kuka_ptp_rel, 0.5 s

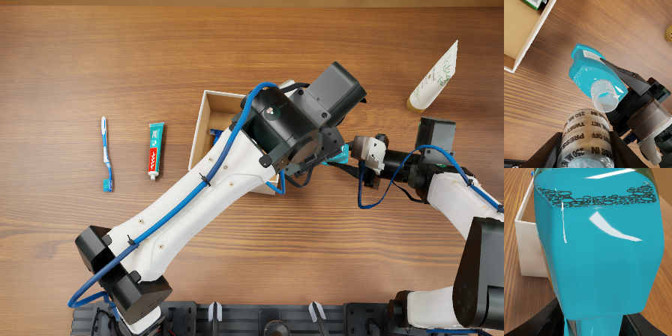R joints -5 93 40 -6 -66 -73, 316 -127 125, 30 89 -35, 94 -22 26, 31. L joints -50 105 114 -77 -1 -75, 274 -61 271, 25 -27 -93, 42 -83 36, 31. Camera 31 37 927, 30 0 -95, 1 -100 0

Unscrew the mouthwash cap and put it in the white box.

R: PTP_REL {A1 2.11, A2 20.57, A3 5.64, A4 40.12, A5 2.26, A6 31.90}
R: GRIP(20.0)
L: PTP_REL {A1 16.22, A2 10.47, A3 -5.99, A4 8.78, A5 7.46, A6 -16.80}
L: GRIP(20.3)
